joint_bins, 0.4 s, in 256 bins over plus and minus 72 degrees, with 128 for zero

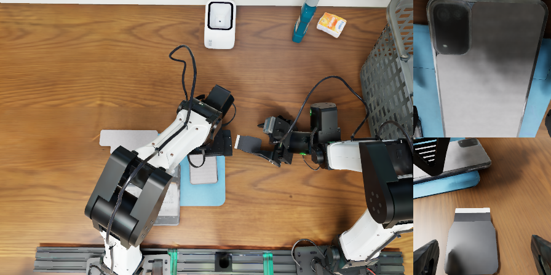R joints 4 107 34 17 -53 -51, 313 -94 29, 28 82 -50, 95 -30 3, 72. L joints -33 112 73 -51 1 -34, 289 60 37, -1 0 -100, 1 -100 0, 98. Camera 41 60 919, 31 -1 -95, -5 -100 0

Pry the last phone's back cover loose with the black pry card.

128 128 128 128 127 128 186 128 130 127 131 128 128 254
